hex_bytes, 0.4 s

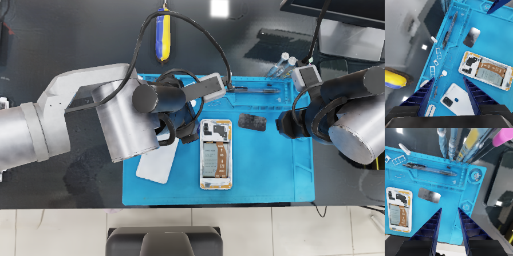R 290 639 79, -3 99 15, 98 0 21, 41. L 69 649 112, 46 87 19, 37 0 -93, 76. Camera 693, 11 99 10, 99 -11 0

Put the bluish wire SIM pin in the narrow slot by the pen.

8B06B58338087E37E296F5B48056368BB80C6C100C
